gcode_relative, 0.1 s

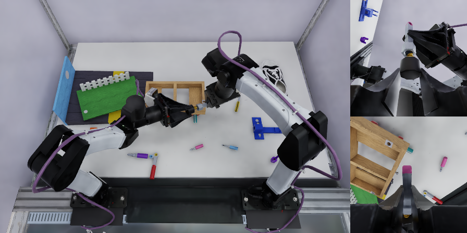R 295 -91 191, 26 1 -96, -88 -41 -24, 12. L 259 -8 199, 43 -89 -15, 39 3 92, 30. Camera -181 12 955, 48 2 -88, 1 -100 -2

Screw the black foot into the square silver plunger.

T1 G91 G1 X0.0 Y0.0 Z0.0 A0.0 B0.0 C0.0 S0.0
T2 G91 G1 X0.0 Y0.0 Z0.0 A0.0 B0.0 C0.0 S18.5
